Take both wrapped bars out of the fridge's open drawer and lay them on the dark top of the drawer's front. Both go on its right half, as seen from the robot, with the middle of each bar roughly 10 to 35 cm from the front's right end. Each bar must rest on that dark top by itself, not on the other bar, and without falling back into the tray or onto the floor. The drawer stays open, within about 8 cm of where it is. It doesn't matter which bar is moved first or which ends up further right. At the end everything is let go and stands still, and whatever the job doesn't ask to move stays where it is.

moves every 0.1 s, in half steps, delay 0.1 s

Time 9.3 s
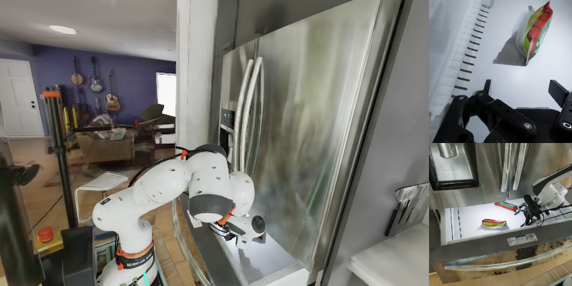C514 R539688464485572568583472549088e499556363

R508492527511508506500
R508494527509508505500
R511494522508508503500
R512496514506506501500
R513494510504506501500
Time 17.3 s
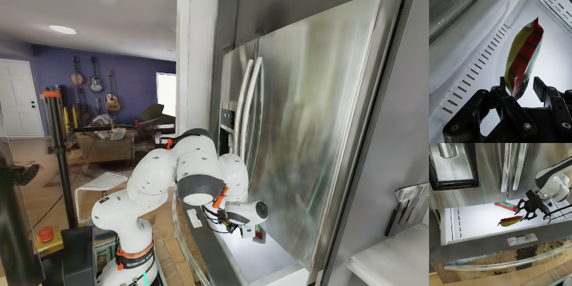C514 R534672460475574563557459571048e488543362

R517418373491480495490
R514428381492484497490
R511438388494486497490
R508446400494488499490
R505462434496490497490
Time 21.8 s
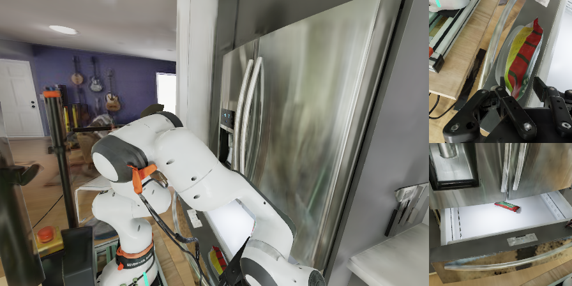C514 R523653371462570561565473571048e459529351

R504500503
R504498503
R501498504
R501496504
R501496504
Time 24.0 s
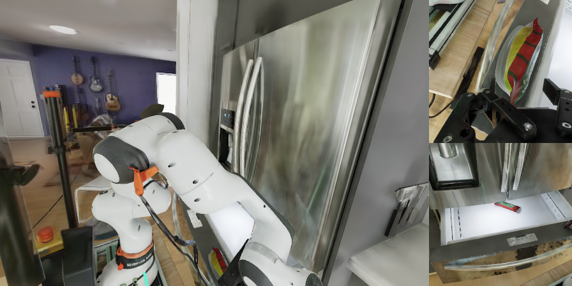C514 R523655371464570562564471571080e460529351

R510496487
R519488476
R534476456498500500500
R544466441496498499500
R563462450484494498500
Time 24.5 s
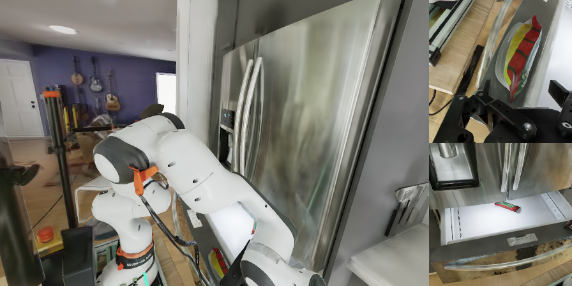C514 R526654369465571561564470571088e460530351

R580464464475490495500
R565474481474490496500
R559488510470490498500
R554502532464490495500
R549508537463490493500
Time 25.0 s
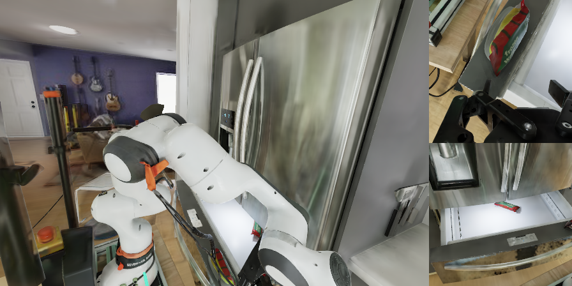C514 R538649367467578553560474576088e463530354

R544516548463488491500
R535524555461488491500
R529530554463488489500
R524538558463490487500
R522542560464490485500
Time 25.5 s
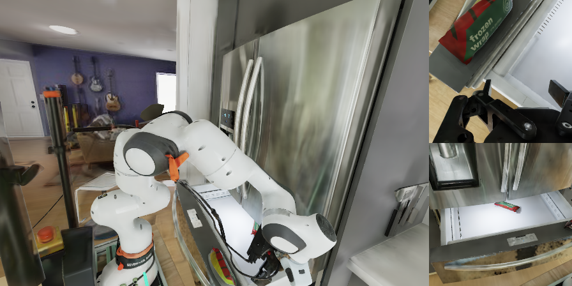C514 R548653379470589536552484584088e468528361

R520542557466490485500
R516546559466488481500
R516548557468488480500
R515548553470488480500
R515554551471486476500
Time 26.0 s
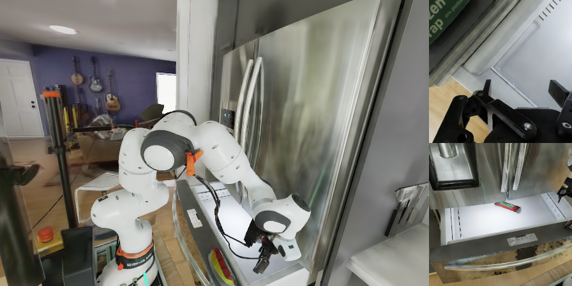C514 R554662393479596519544492589088e472528368

R518558549471484474500
R515554540477486477500
R516558543477484473500
R523564541478482469500
R527564540478478467500
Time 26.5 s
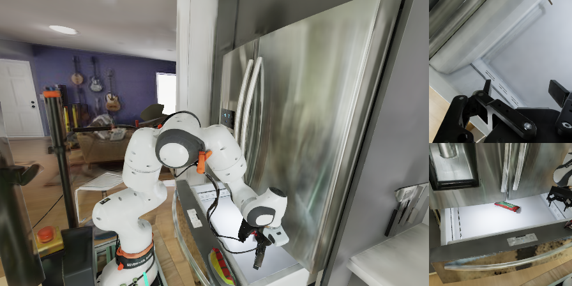C514 R557672403494600503533500594088e477529374

R525560540480474467500
R528548532482472467500
R531538524482472467500
R532524518482472469500
R534516515480472469500
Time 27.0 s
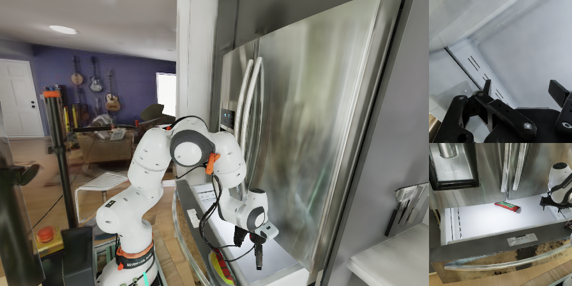C514 R562680409516598491517507598088e482532382

R539508511480470471500
R545502510478470471500
R549498509478468471500
R551496509480468471500
R551498511480468471500
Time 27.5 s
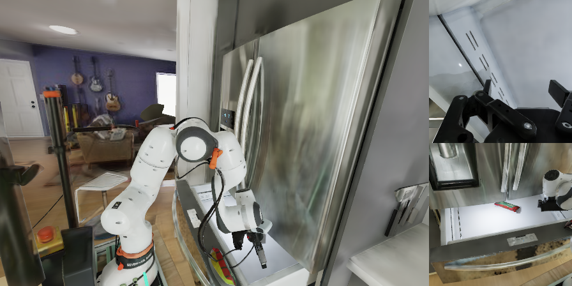C514 R568680410536592482499519598088e484533390

R551500511481466473500
R553502513481468473500
R554504517481468475500
R551508523483468476466
R551510529485468478466
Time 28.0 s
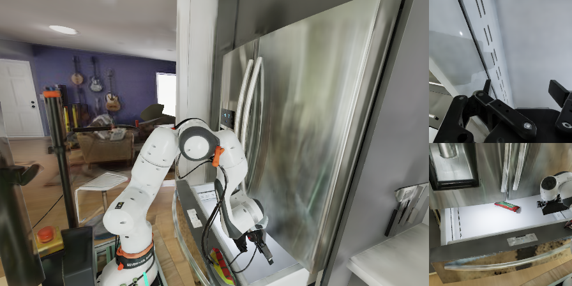C514 R574678412553583481482533593087e485533393

R544514536487468478468
R539518542489468480479
R534522549491468481489
R529524554493468481500
R530528565497470477500
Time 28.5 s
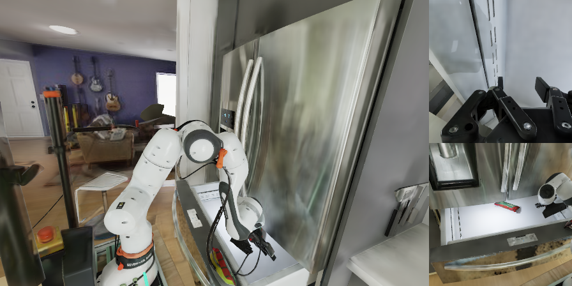C514 R579679417565574486468544584054e488536395

R532532575501472478500
R533534585509476477500
R535534587513482478500
R530530573514488484500
R525526566516494486500
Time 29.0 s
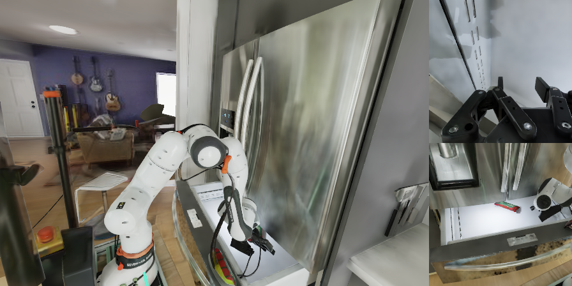C514 R582682428575566496462549578054e492540397

R522520560518498486500
R519516555520500487500
R515516551520500489500
R514514544517500490500
R513512540517502492500
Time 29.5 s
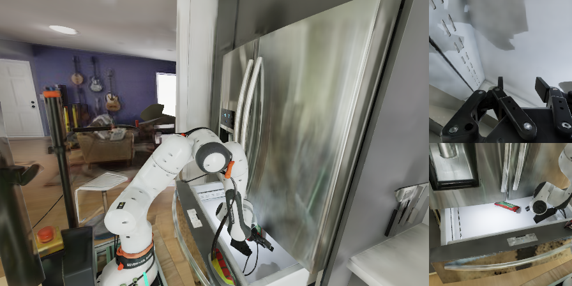C514 R584685436579561500465545582054e495544399

R513510538517502492500
R513510538517502492500
R513510538517502492500
R512510534515500492500
R510510530513498494500
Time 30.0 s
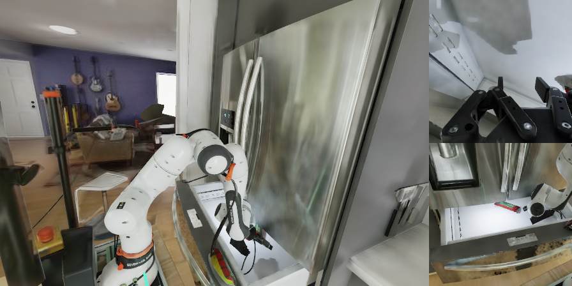C514 R584686440581558501469541586054e496545399

R511508524509498495500
R511506520508498497500
R511504520506498497500
R509506519506498497500
R508506517506498497500
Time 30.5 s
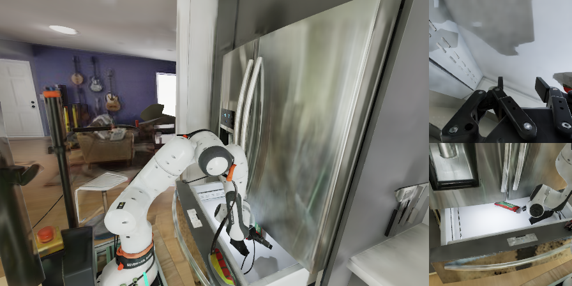C514 R585686441582557503470539587054e497546399

R505508511
R504506503
hold
R503498496
R501496496
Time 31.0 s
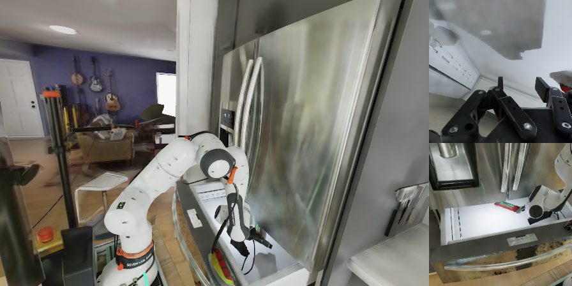C514 R586687443583556505470537588054e498548399

R498496498
R498496500
hold
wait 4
R497502506506502501460
R498508514512506500460
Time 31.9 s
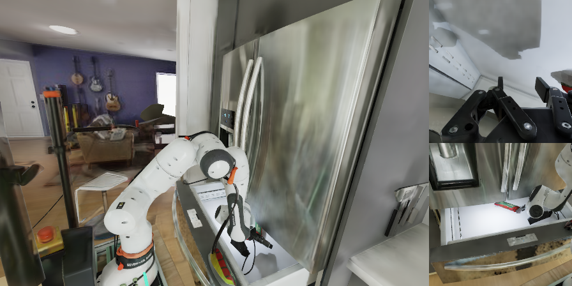C514 R586687443583556505470537588053e498548399

R498516526522512501460
R502524533528516500462
R507530535533520498472
R511536536534524499483
R516536530536524499493
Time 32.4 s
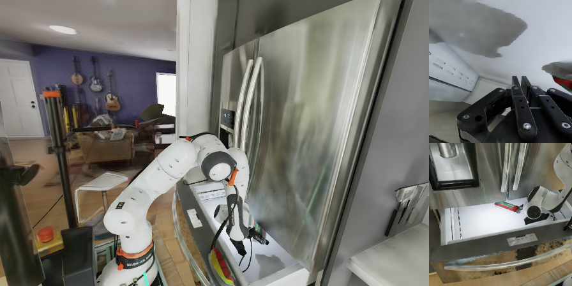C514 R585688448583555506476525594006e499550399

R519536527536526499500
R524532519534528499500
R524530515533528498500
R525528511531528498497
R523526509528528500497
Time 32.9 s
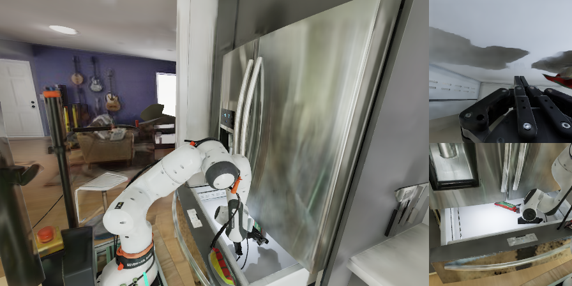C514 R588691452585552506489505599003e503555398

R509520511520518501498
R496514516512508504500
R481512522503496506500e509512481
R474510529499488508500e505506480
R462512527490482511500
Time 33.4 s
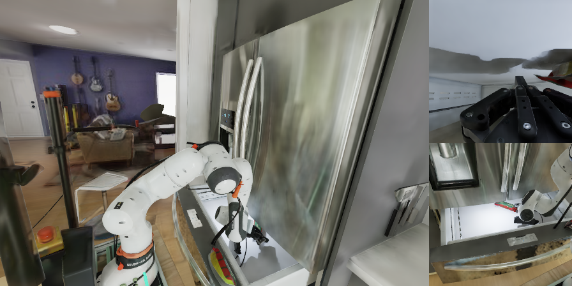C514 R589692456585552507494496600001e505558397

R454514524484476512500
R449512521480474511500
R449506521478472511500
R447502521476472511500
R449498519477472509500
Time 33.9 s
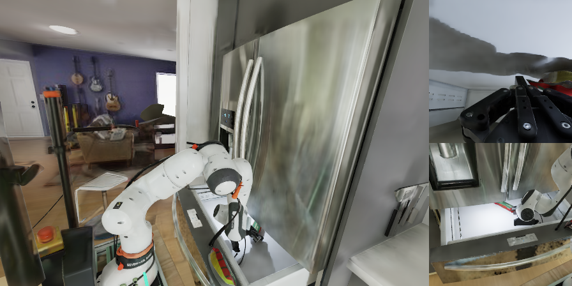C514 R582694461580558514481503598001e505558396

R453494522477472507500
R454492524477472507500
R456492524477472505500
R458492525477472503500
R458492529478472501500
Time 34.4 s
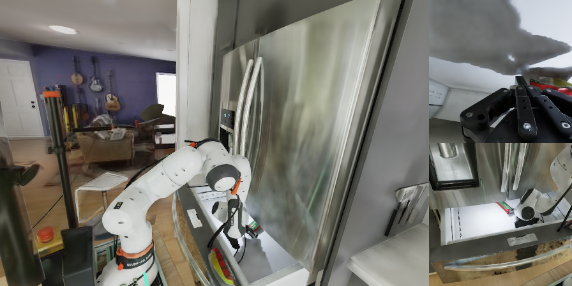C514 R576694467575563520464514592001e503556398

R459494533478472501500
R458494539478472499500
R460494541480474497500
R474488531487484494500
R486484516495494493500
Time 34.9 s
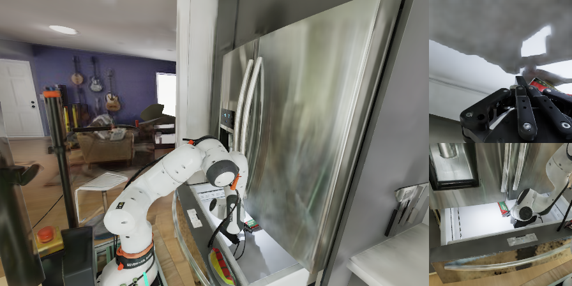C514 R570694475572565525450523583001e502554402

R497476506502504488500
R504468501508512485500
R503460506514516484500
R500456514521518483500
R499454524523520483540
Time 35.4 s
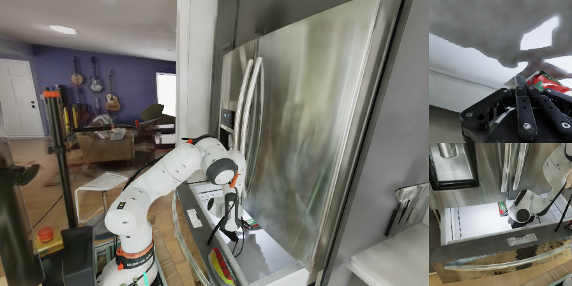C514 R571691478577559525454523586001e501554404

R496456530524522483540
R491466533522520489540
R488478531519518495540
R487490522514516500540
R488498515512516502540
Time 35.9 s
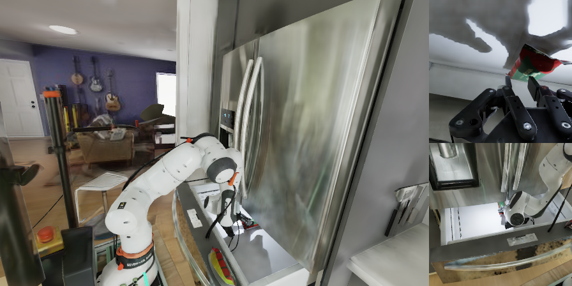C514 R571684484583550525464514592037e500553406

R491502509508514503540e492498527
R489506509511514506537e493498525
R486506510513514508527
R488504511515512510517
R493504505511510508507
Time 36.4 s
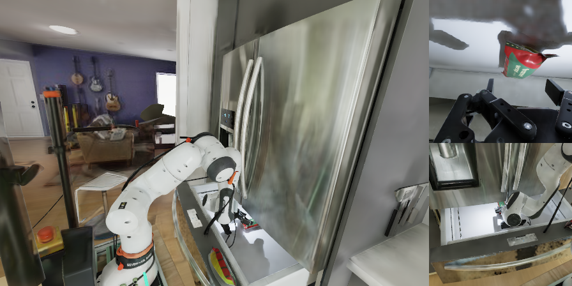C514 R569683487583550524468507595085e500553408

R495504503507508507500
R498504500503506505500
R498504500501506504500
R498504500501506504500
R498504500501506504500
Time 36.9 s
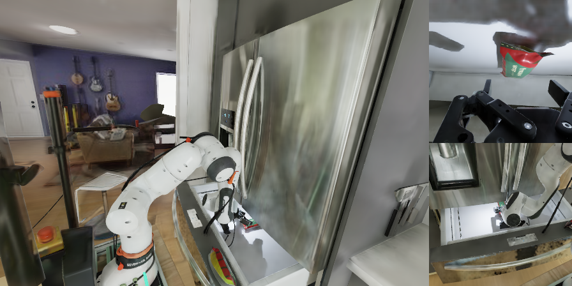C514 R569683488583550524470503595088e500553408

R498504502
R498502502
hold
hold
R503502496
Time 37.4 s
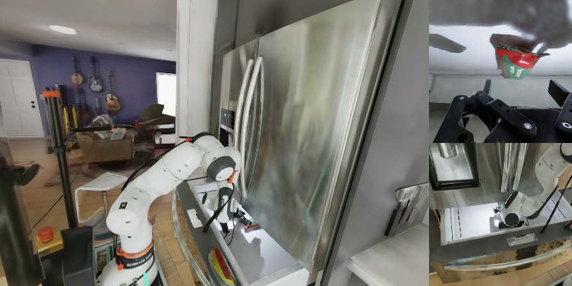C514 R568684489583551523472502596088e500553409

R503500496
hold
hold
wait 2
R500508502503504505500
R502520502507510509500
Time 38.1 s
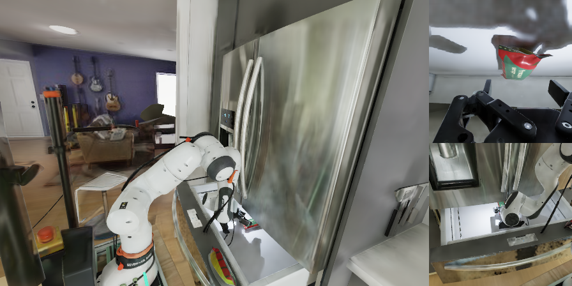C514 R568684488583551523473502596088e500553409

R505534505509512511500
R509544507508512513500
R511554510507510511500
R513560510505508509500
R515560510503504506500
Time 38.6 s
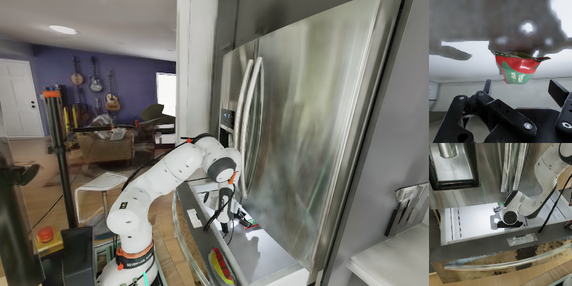C514 R569687488581555520478497598088e501555410

R513556510
R513546510
R511538510
R509532509
R507528509
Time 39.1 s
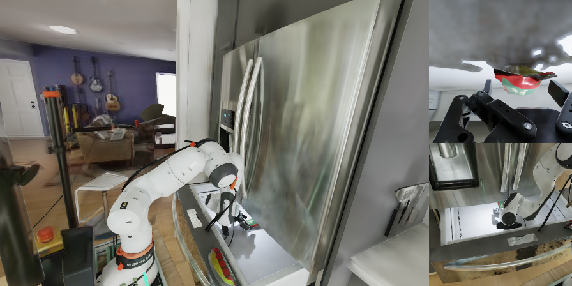C514 R571692489580556519481495598088e503560411

R505524507
R503520506
R503518506500496500460
R501516506500496500460
R501516506500496500460
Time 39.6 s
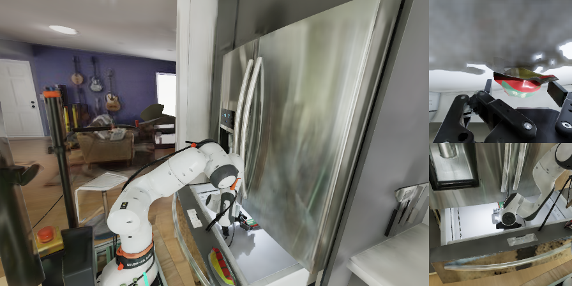C514 R571693489580557519481495598081e504561411

R501514506500496498460
R501510506500496498460
R501510504500496498460
R499508504500498500460e512516485
R500508502500500500460
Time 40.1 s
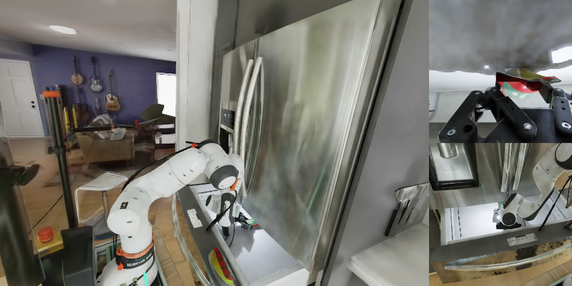C514 R572694490580556520479495598061e504561411

R493498507496498499490
R488488513494496497490
R478474525489494492490
R469460534485492490490
R466456546482492487490
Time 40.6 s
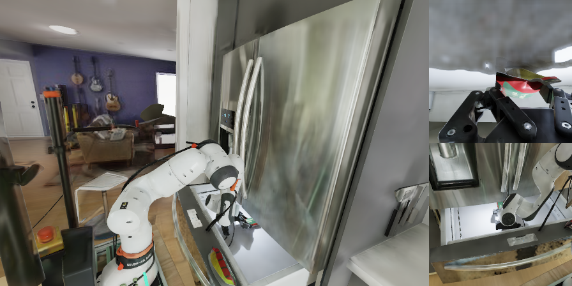C514 R570693492580556521476497597060e504562411

R464458545482492487490
R468460540481494489490
R478462527485496490490
R487466518487498492490
R494468513489500492490
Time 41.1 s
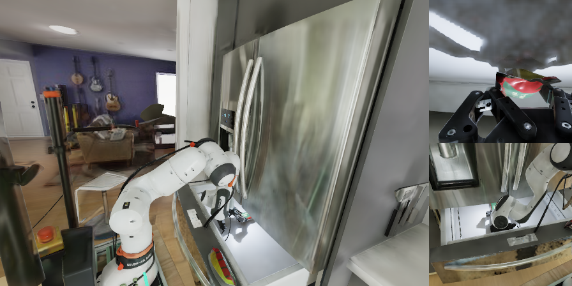C514 R564691502581554523470505595060e502561416

R496470512491500493490
R496470512491502493490
R496472512491502495490
R496474512491502495490
R496474514493500495490
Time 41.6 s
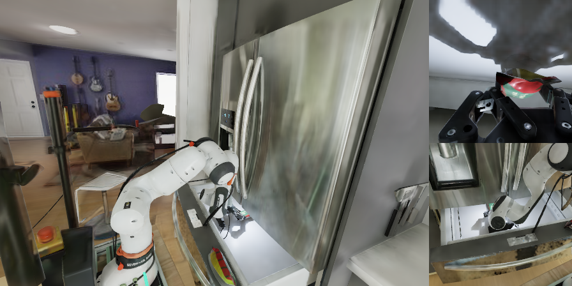C514 R562690505581554523468509594060e501561419

R499476508493502495490
R500478502495502495490
R502478498495504495490
R503480494495504495490
R505480495495504495490
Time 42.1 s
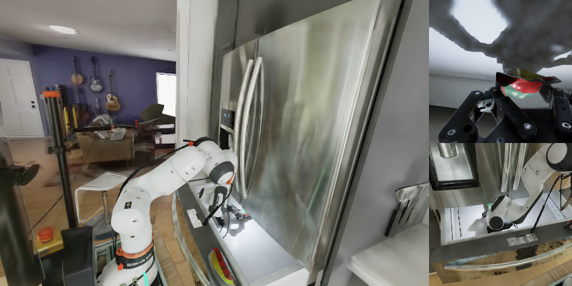C514 R561689508581554523466510594060e500561420

R503480494495504495490
R503482496496504497490
R501484496
R501488496
R501492494
